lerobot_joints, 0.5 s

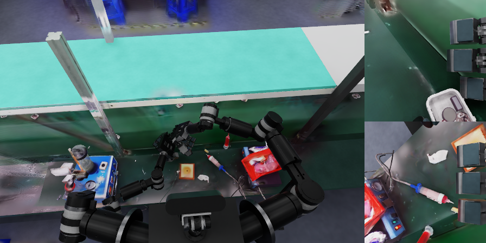R joints -9 80 18 -71 59 77 15, 375 -35 266, -45 -65 -61, -80 -1 60, 41, tips -112 -65 131, -108 -112 135, -84 -130 132, -60 -148 125. L joints 65 85 -32 -63 51 51 -44, 495 137 17, -8 61 -79, 97 24 9, 36, tips -110 61 134, -113 118 131, -77 122 128, -55 141 121. Camera -154 39 1380, 55 -3 -84, -8 -100 -1
{"right_j1.pos": -9.0, "right_j2.pos": 80.3, "right_j3.pos": 17.7, "right_j4.pos": -71.3, "right_j5.pos": 58.8, "right_j6.pos": 77.5, "right_j7.pos": 15.5, "right_grip.pos": 36, "right_thumb_x.pos": -112.0, "right_thumb_y.pos": -65.0, "right_thumb_z.pos": 130.7, "right_index_x.pos": -108.3, "right_index_y.pos": -111.6, "right_index_z.pos": 134.6, "right_middle_x.pos": -84.2, "right_middle_y.pos": -130.0, "right_middle_z.pos": 132.3, "right_ring_x.pos": -60.4, "right_ring_y.pos": -147.9, "right_ring_z.pos": 124.7, "left_j1.pos": 65.4, "left_j2.pos": 84.7, "left_j3.pos": -32.2, "left_j4.pos": -63.3, "left_j5.pos": 50.8, "left_j6.pos": 51.3, "left_j7.pos": -43.6, "left_grip.pos": 32, "left_thumb_x.pos": -109.6, "left_thumb_y.pos": 61.3, "left_thumb_z.pos": 134.1, "left_index_x.pos": -113.0, "left_index_y.pos": 118.0, "left_index_z.pos": 131.0, "left_middle_x.pos": -77.2, "left_middle_y.pos": 121.9, "left_middle_z.pos": 128.4, "left_ring_x.pos": -54.9, "left_ring_y.pos": 141.2, "left_ring_z.pos": 121.4}

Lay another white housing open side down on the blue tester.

{"right_j1.pos": -9.0, "right_j2.pos": 80.3, "right_j3.pos": 17.7, "right_j4.pos": -71.3, "right_j5.pos": 58.8, "right_j6.pos": 77.5, "right_j7.pos": 15.5, "right_grip.pos": 35, "right_thumb_x.pos": -112.1, "right_thumb_y.pos": -64.8, "right_thumb_z.pos": 130.8, "right_index_x.pos": -107.8, "right_index_y.pos": -110.9, "right_index_z.pos": 134.5, "right_middle_x.pos": -83.8, "right_middle_y.pos": -129.5, "right_middle_z.pos": 132.1, "right_ring_x.pos": -60.0, "right_ring_y.pos": -147.3, "right_ring_z.pos": 124.6, "left_j1.pos": 64.9, "left_j2.pos": 85.5, "left_j3.pos": -32.7, "left_j4.pos": -68.7, "left_j5.pos": 47.3, "left_j6.pos": 55.1, "left_j7.pos": -37.4, "left_grip.pos": 31, "left_thumb_x.pos": -110.0, "left_thumb_y.pos": 63.5, "left_thumb_z.pos": 132.5, "left_index_x.pos": -114.4, "left_index_y.pos": 119.2, "left_index_z.pos": 129.2, "left_middle_x.pos": -78.7, "left_middle_y.pos": 124.1, "left_middle_z.pos": 129.9, "left_ring_x.pos": -56.3, "left_ring_y.pos": 143.3, "left_ring_z.pos": 122.8}
